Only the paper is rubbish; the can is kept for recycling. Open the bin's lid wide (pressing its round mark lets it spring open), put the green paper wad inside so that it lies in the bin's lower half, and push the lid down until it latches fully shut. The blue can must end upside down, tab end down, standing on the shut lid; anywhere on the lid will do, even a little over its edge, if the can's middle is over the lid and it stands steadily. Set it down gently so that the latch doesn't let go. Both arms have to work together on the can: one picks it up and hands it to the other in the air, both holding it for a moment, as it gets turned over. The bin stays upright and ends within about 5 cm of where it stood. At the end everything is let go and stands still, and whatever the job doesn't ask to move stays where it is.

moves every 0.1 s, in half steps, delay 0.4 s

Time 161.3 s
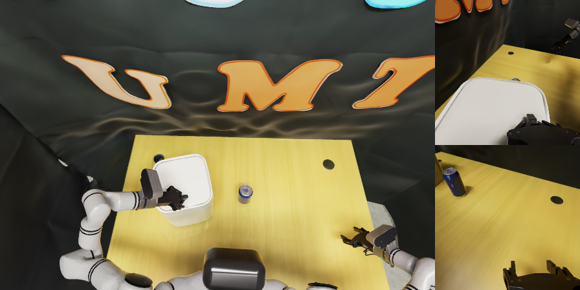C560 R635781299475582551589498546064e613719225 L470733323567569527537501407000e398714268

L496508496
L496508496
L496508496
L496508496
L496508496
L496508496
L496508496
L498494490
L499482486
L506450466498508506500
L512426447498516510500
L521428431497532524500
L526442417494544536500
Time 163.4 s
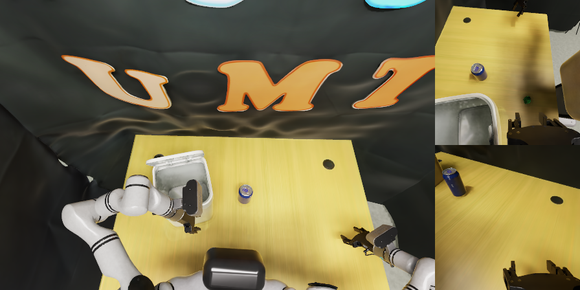C560 R635781299475582551589498546064e613719225 L483729297533595498503497400048e412682296

L526628461498514502500
L526628459498514500500
L524614463498512500500
L520602467496508500500
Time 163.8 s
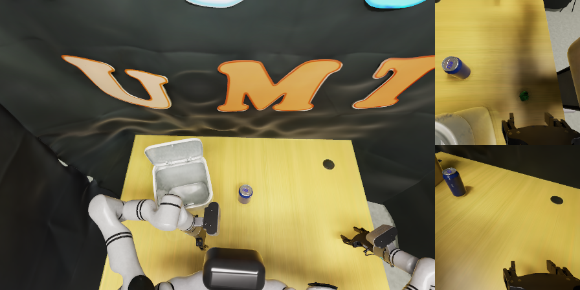C560 R635781299475582551589498546064e613719225 L488755289524597495492497400064e421695299

L517570479
L511544485498502500500
L506520494
L502506496
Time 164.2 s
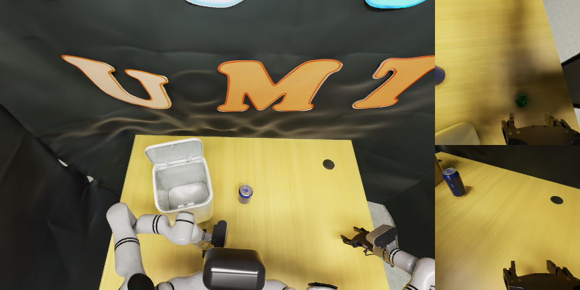C560 R635781299475582551589498546064e613719225 L493780282522597492482496402064e424713294

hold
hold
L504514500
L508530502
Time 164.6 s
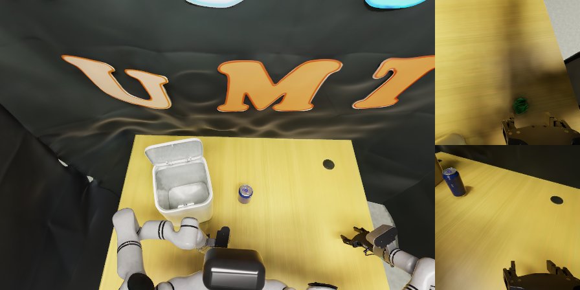C560 R635781299475582551589498546064e613719225 L494788280522597491480495402064e425719291

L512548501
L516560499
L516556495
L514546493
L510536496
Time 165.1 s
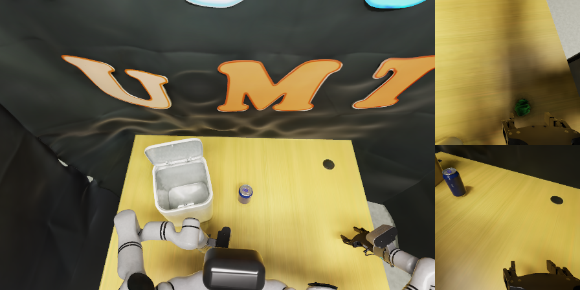C560 R635781299475582551589498546064e613719225 L495793280522597491480495402064e426721290

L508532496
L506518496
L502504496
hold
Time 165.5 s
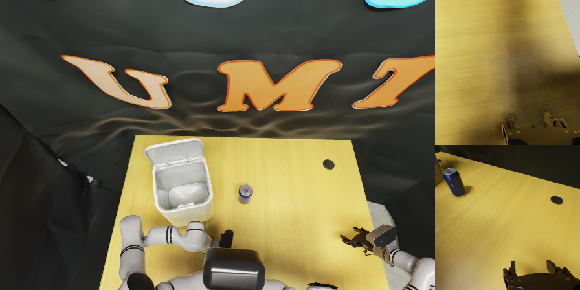C560 R635781299475582551589498546064e613719225 L498804280522597491480495402064e428725286

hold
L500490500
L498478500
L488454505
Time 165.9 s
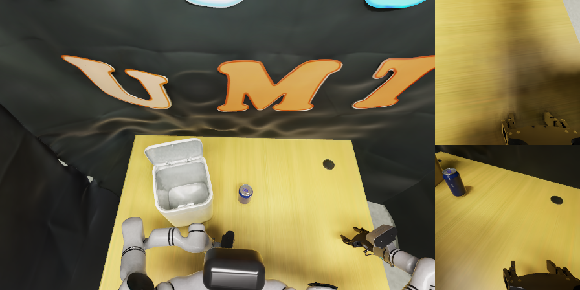C560 R635781299475582551589498546064e613719225 L499807279522597491480495402064e428727285

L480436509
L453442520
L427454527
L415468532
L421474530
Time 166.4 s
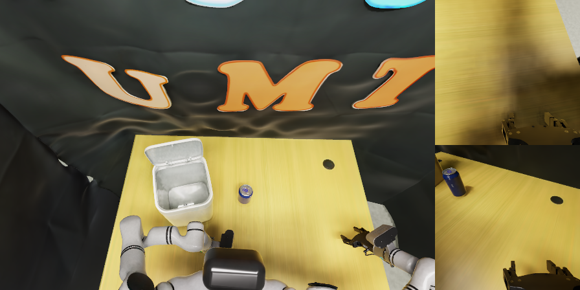C560 R635781299475582551589498546064e613719225 L498800280522597490481495402064e426725286

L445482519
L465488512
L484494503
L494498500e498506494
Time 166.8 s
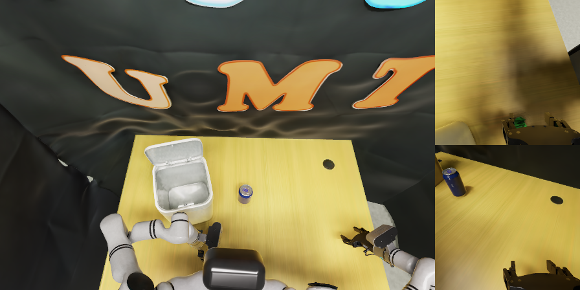C560 R635781299475582551589498546064e613719225 L485790285522597491480495402064e416718287

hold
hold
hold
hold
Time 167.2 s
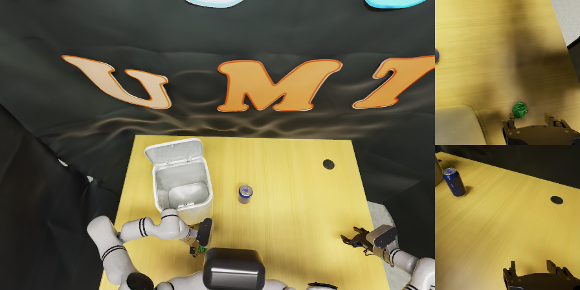C560 R635781299475582551589498546064e613719225 L479788287522597491481495402064e410714284

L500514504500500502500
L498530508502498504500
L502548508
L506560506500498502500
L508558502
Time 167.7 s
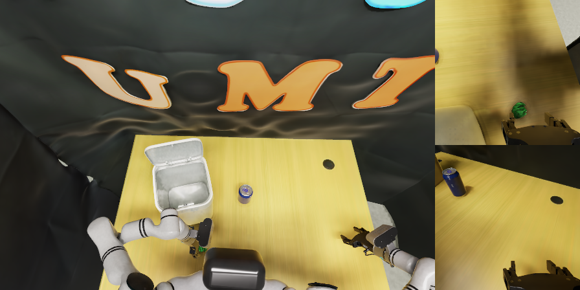C560 R635781299475582551589498546064e613719225 L479789287522597491481495402064e410716284

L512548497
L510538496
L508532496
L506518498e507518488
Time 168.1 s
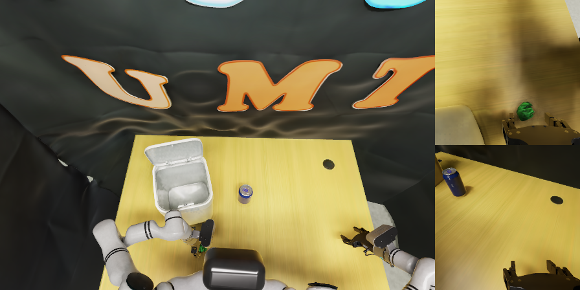C560 R635781299475582551589498546064e613719225 L479799289519598492481496402064e412720282

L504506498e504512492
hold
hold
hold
